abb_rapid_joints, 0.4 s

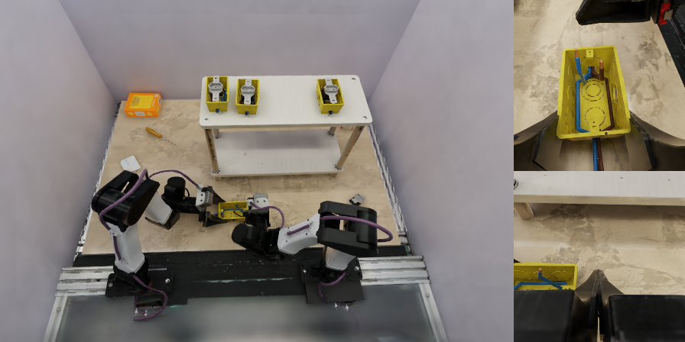R joints 75 91 26 25 71 38, 221 -73 77, 97 0 -23, 0 -100 2, 0. L joints -25 112 25 60 66 25, 220 35 31, -7 -98 -18, -100 7 1, 60. Camera -166 -26 983, 50 -6 -87, -7 -100 3
T_ROB_R: MoveAbsJ [75.0,91.0,26.2,24.6,70.6,37.6], vmax, fine, tool0;
T_ROB_R: g_MoveTo 0.0;
T_ROB_L: MoveAbsJ [-25.1,111.9,24.5,59.8,66.4,25.5], vmax, fine, tool0;
T_ROB_L: g_MoveTo 60.4;

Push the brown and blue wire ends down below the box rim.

T_ROB_R: MoveAbsJ [75.5,96.5,31.7,20.4,71.2,41.6], vmax, fine, tool0;
T_ROB_L: g_MoveTo 19.5;
